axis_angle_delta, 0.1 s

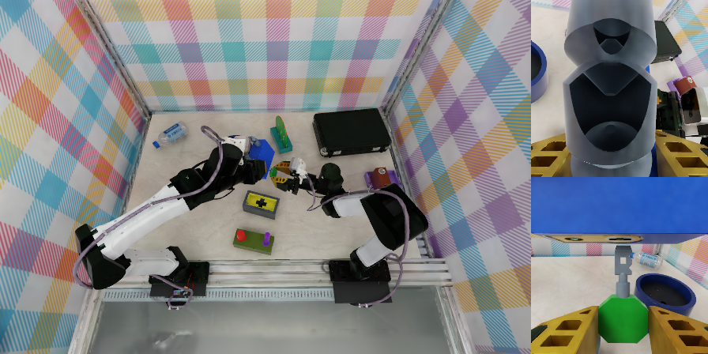R 284 -25 200, 31 95 0, 94 -31 11, 33. L 261 38 289, 64 -52 -56, -32 -85 41, 40. Camera -172 1 967, 50 1 -87, -1 -100 -1

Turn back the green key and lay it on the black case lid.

right position: -0.2 -0.1 -0.5; rotation: -0.01 -0.05 1.00 0.6; gripper: 0.0
left gripper: 0.0
